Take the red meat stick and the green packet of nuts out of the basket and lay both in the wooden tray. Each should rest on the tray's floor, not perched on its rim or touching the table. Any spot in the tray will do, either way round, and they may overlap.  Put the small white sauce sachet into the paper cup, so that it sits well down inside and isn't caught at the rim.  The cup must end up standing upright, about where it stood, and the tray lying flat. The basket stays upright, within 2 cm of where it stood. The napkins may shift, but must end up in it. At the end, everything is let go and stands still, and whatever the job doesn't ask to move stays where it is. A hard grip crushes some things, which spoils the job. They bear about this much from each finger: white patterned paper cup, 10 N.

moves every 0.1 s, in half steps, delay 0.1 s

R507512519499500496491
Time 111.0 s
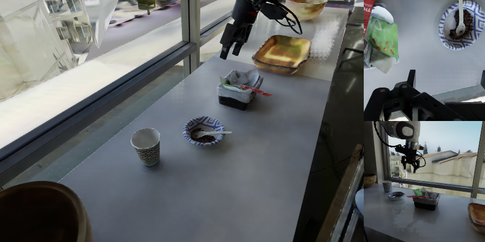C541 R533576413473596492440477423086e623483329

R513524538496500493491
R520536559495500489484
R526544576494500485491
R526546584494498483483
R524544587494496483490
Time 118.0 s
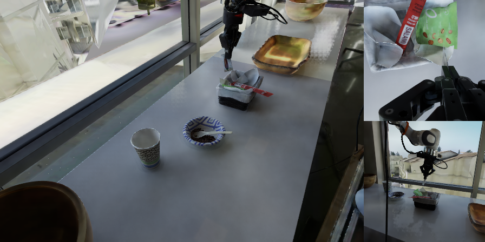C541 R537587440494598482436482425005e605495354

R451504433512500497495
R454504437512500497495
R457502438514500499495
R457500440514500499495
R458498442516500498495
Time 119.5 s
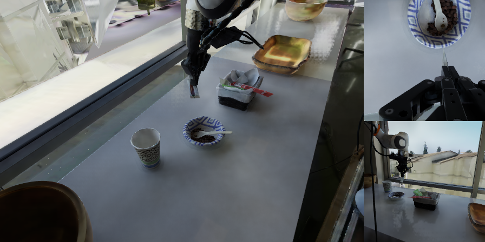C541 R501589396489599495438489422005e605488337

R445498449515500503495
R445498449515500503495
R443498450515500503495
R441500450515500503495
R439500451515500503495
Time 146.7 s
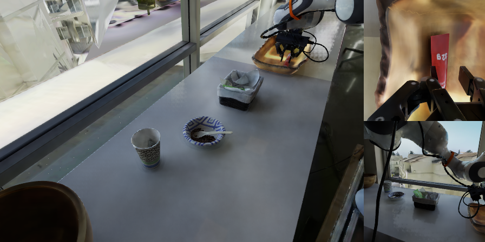C541 R630623512508598515415498553036e618523387

R457432446
R450450436
R447460430499502494500
R449464430499502494500
R449462432
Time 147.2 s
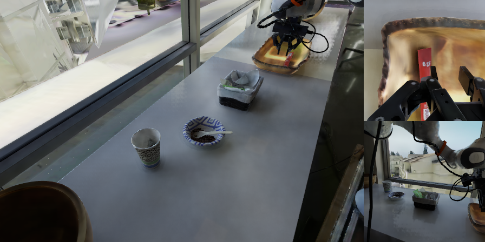C541 R617612501507599514415498552036e614511377

R450464434
R450464436503502495500
R450466438503496493500
R449468440502488491500
R447470442502476489500
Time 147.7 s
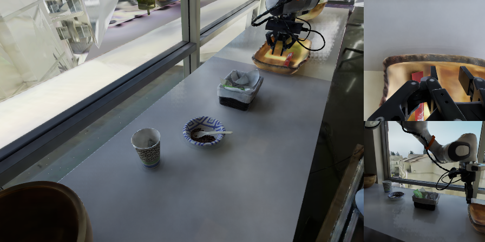C541 R606607489507599512414500550036e612503369

R447472442499468488500
R446474443499460488500
R443476441497456488500
R443478441497454486500
R443478441495454487500
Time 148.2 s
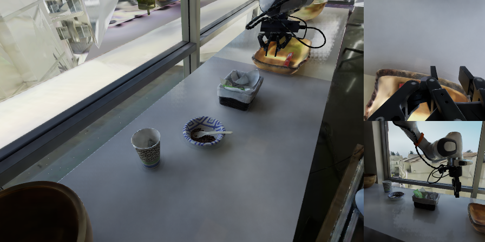C541 R594603478510599512405506530036e611497360

R441480440495454487500
R441480442495454487500
R441480442495454487500
R441480442495452487500
R442480444495452487500
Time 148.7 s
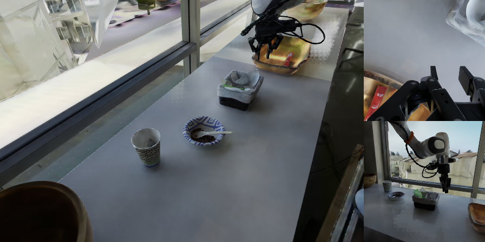C541 R579600464513599510401513498036e611493353

R442480444495454487500
R442482446495454487500
R443484448495454487500
R443486448495452487494
R441488450497452486494
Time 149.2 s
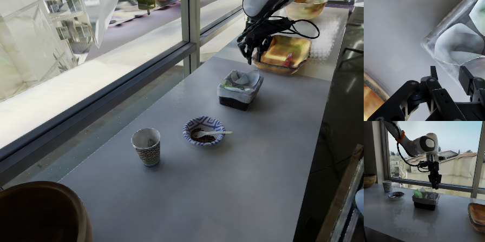C541 R567599452515598509405517472034e610491348

R441490450497454486493
R439490451497454486500
R439490451497454486495
R440490453497454486500
R438492455497454486495
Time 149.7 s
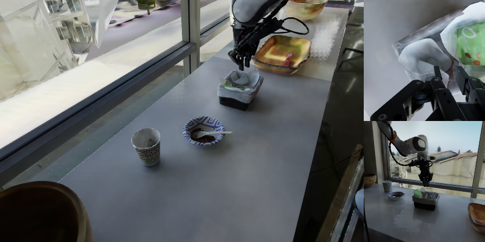C541 R554599440519598509418521446024e609490345

R440496456497454486500
R459496475500466490500
R465500482500476492500
R468502487501482494500
R469504489503486493500
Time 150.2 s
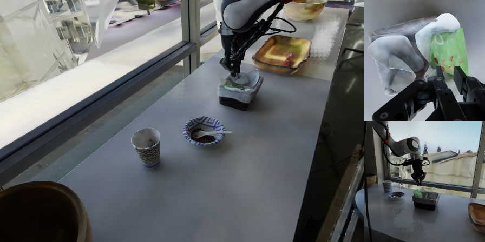C541 R544599430521597510432522430021e607489343

R472504494503488495500
R475508498503492495500
R478508503505494495500
R481510507505496495500
R479510507505498497500
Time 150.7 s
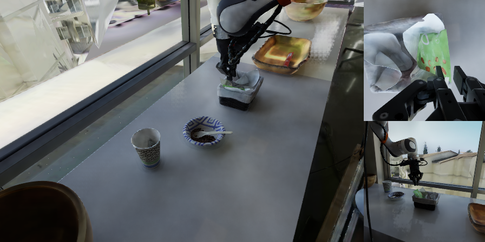C541 R540600426521597510435522427021e606489342

R479510509505500497500
R478510509505500497500
R478510509505502497500
R480510513505502497500
R483508516506502499500
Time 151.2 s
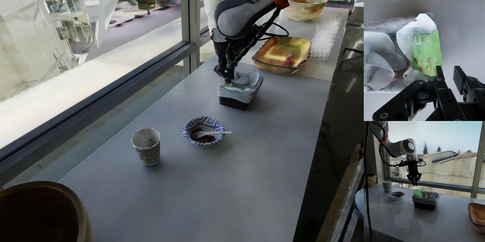C541 R538602423522597510436522426021e605490342

R486504520506502499500
R487504522506502499500
R487502522506502499500
R487502522506502499500
R487502522506502499500
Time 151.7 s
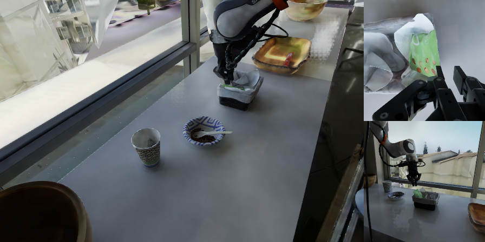C541 R538602423522597510436522427021e605490342

R488502519
R491502514
R494502510
R499500504
hold
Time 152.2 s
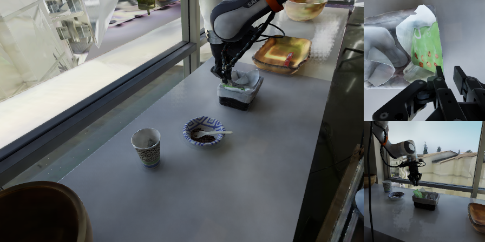C541 R536603426523597512436524427021e603491343

hold
hold
hold
hold
hold
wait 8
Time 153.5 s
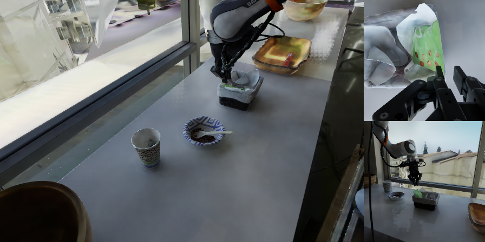C541 R536602426523597512435524428021e603491343

hold
hold
hold
hold
hold
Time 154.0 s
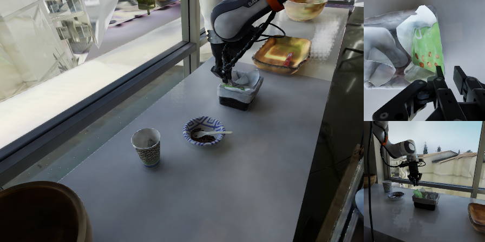C541 R537602426523597512436524427021e603491342

hold
R504502493511492493500
R511506485521486485500
R515510476532482480500
R515510466536480477500
R517510465538478477500
R520510471538478479500
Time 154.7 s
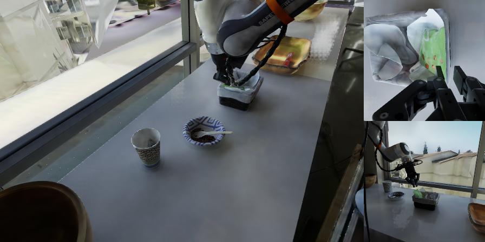C541 R539604422533588535452548427021e604489339

R526520490527486485500
R535530508519492492500
R532528521509498496500
R527522529
R519512526
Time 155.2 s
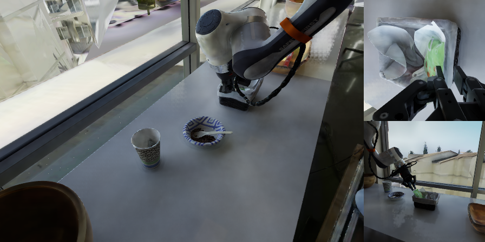C541 R544609422535582546459557429021e605489337

R509506522
R505500519
R504496518
R507492523
R511488530
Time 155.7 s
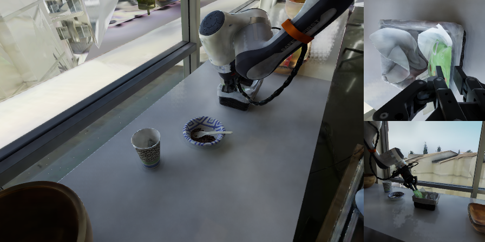C541 R546609424535582546459557429021e605489338

R515488536
R515490536
R512492534
R510492533
R510492533
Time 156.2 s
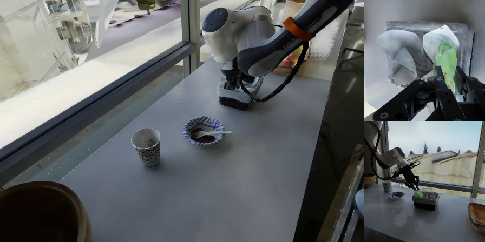C541 R548608427535582546458558430021e606489338

R510492533
R509492531
R504492526
R503494522
R500494518
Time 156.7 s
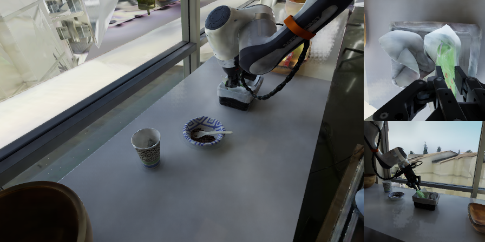C541 R550608429535582546458557430021e606488339

R500494518
R500494518
R500494518
R500496516
R498500511
R495502505
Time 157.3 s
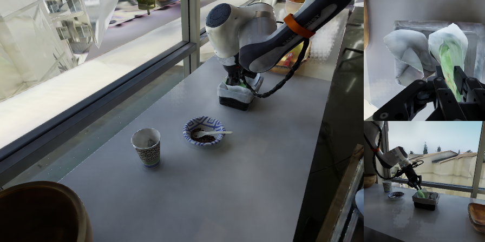C541 R550606432535582546458558430021e606489339

R494506499
R494506499
R496506499
hold
hold
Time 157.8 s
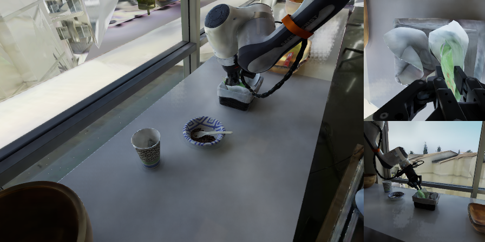C541 R549607432535581546459558430021e606489339

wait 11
R507504503
R510510508
R510510508
R511514510
R509520510
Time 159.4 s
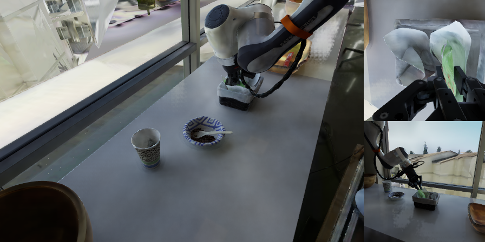C541 R551608433536581546458558430021e605489340

R507522511
R504524509
R502526510
R500524510
R500518508
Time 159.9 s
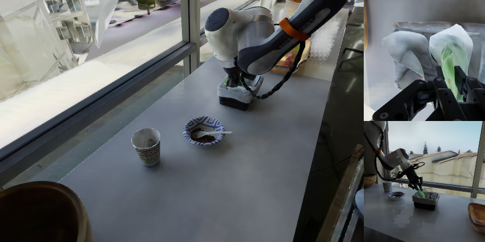C541 R552610433537581545458558430021e604490341

R497514507
R497510507501498504479
R497508507501496504479
R497508507501496504482
R499508506500496502491
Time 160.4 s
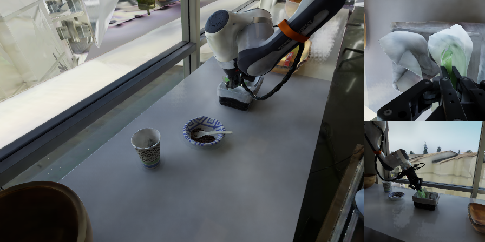C541 R551611433537581545458558430002e604490341

R499508506
R501508506
R501506504
R502504500
R502504500
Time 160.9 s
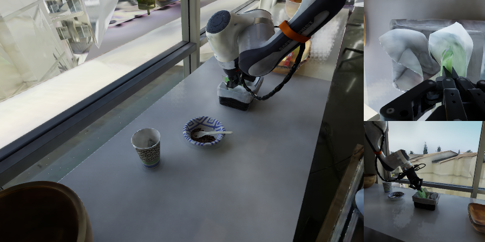C541 R551611434535581546458558430002e604490341

hold
hold
hold
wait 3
R496484491
R491466486
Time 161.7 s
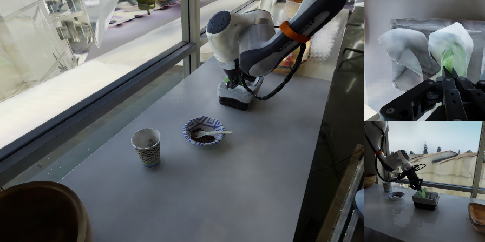C541 R551612434535582546458558430002e605490341

R485442479
R483420473
R486392475
R490372476
R504372491
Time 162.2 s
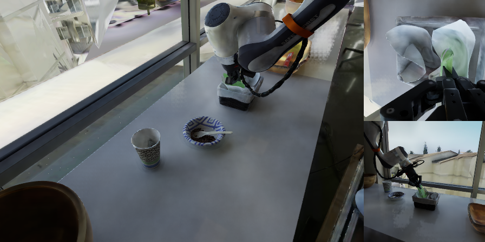C541 R549600432535581548458559431002e608488338

R517382504
R535414525498500499498
R549444544
R558468556498498499498
R561480566
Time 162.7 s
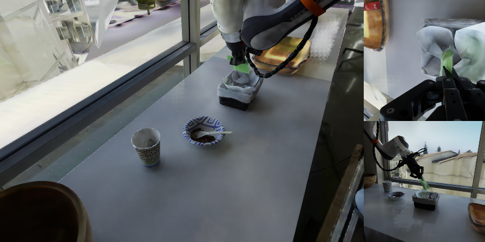C541 R555588438535580548458559431002e614485335

R557484569502494500498
R556486571502494500498
R553488570504492499498
R551490570503492497498
R552494572503492497498
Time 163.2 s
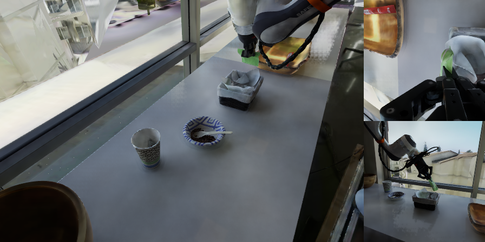C541 R568588453535579550460561431002e616486338

R550496574501492498498
R551498576502494500498
R550496581504494499498
R548496583505492497498
R547496586507492496498
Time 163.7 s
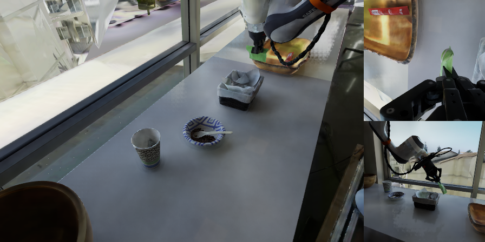C541 R579590464533579552461561431002e617487342

R545498586507490496498
R545500588507490496498
R546502590509490496498
R546502590509490496498
R546504590509490496498
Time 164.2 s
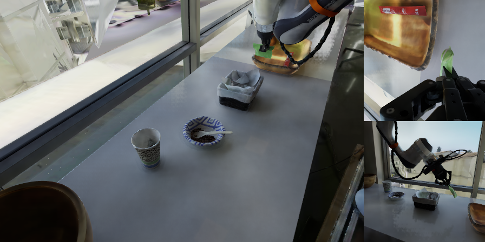C541 R590593476532577556465564432002e616489348

R546506592509490496498
R546506592509490496498
R547506594511488495498
R547506594511488495498
R547506596511490495498
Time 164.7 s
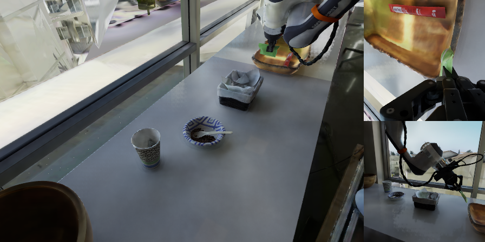C541 R601599490529574561469567433002e614494357

R547506596511490495498
R546504598513490493498
R544504599513488493498
R544504601513488493498
R544504601513490495498
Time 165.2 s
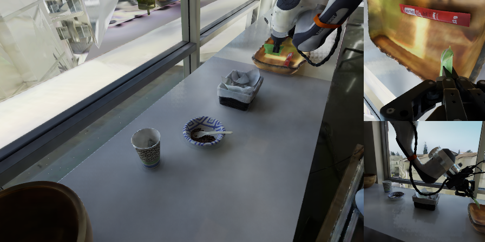C541 R612604503526571565473570434002e614501367

R545504603513490495498
R544508601513488495498
R542512601515488492498
R537516596513490493498
R532520593513492495498
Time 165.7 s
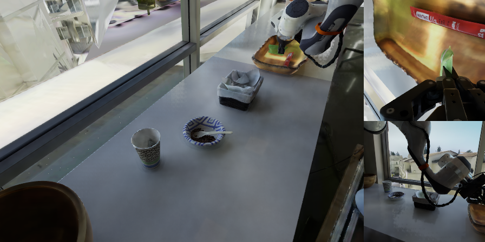C541 R623611515524568569477573436002e614511377

R524522587511494495498
R522522583510494498498
R519524580510496498498
R514526579510498498498
R509526574508498500498
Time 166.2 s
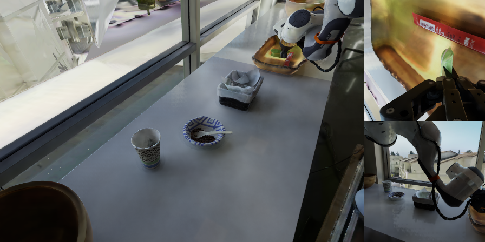C541 R630620523524567570480574436002e616521385

R504526571508498500498
R495508559508498500498
R492496545506496499498
R487494532504496499528
R484494526504498499528
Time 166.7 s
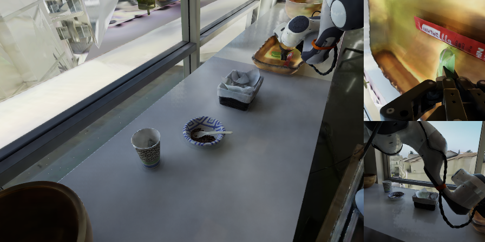C541 R633624529524566571479575438004e617528389

R485494524504498499525
R484484526504498501517
R485478524504498499508
R490480517
R498488509
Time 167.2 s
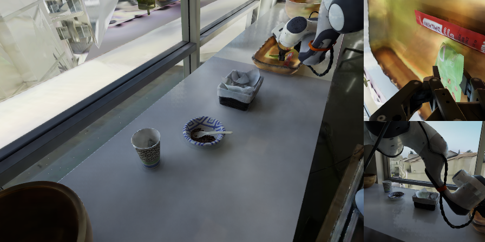C541 R630624532523565572480576438030e618530390

R504496501
R507502496
R505502497
R503502497
hold
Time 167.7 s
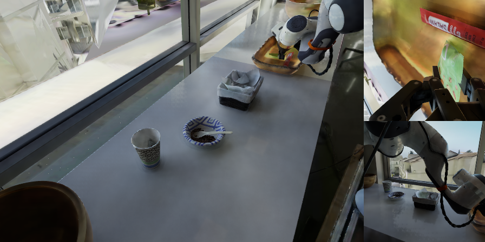C541 R631623532523565572480576438030e617530390

R495490481
R490480465
R484468448
R480454433
R481434426
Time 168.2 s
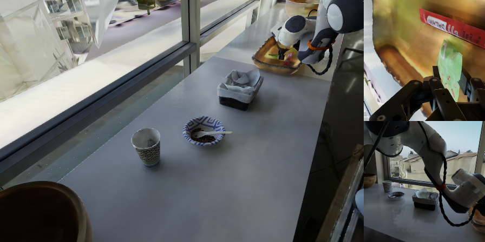C541 R628621529525564573481577439030e615526387

R485420427
R492396430
R497380433
R501382436
R498392439
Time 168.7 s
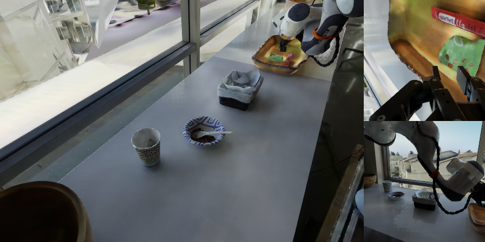C541 R626602524524563574481578440030e614514380

R496432448
R498468455
R500496463
R501508471
R502508475
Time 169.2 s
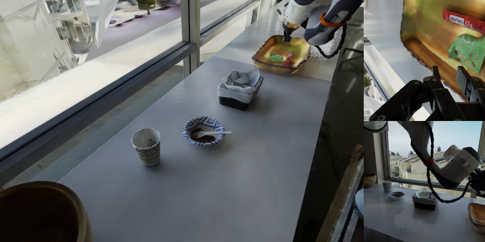C541 R626596520524564573481577439030e617507374

R502500481
R501494487
R501490494
R501494498
hold
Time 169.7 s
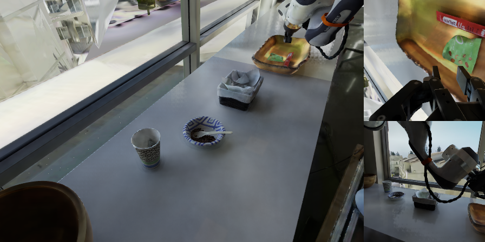C541 R626595517524565572480576438030e617505373

hold
R499504502
R499502504
R499502504
R499502504
R499502504
R499502504
R499502504
R499502504
R499502504
R499502504
R499500504
R499500504
R499498504
